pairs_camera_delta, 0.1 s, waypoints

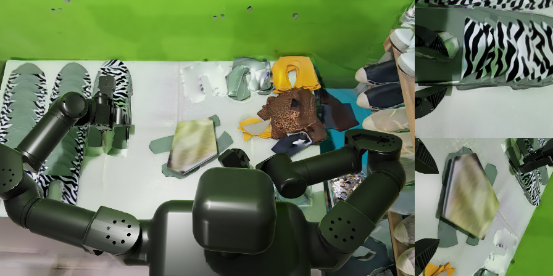R 35 75 1152, -46 -32 83, 74 -65 16, 94. L -317 -50 1254, 0 15 99, 100 0 0, 48. Camera 1207, 0 -32 -95

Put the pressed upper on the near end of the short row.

R: position x=+0 y=+0 z=+0 rotation rx=+0.2 ry=+0.0 rz=+0.0 | L: position x=+1 y=-9 z=-26 rotation rx=+0.0 ry=+0.0 rz=-0.2 grip=+1
